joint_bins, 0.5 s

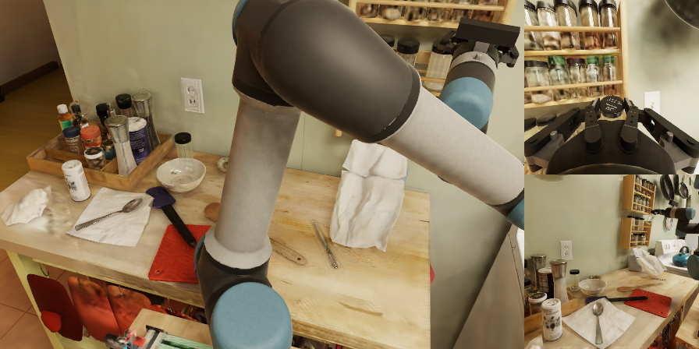R joints -236 -78 113 -225 -44 11, 571 -294 493, 98 -16 13, -16 -99 -6, 47. Camera -343 -120 739, 78 24 -58, 29 -96 0

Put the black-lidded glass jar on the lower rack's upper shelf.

135 150 117 98 123 139 22
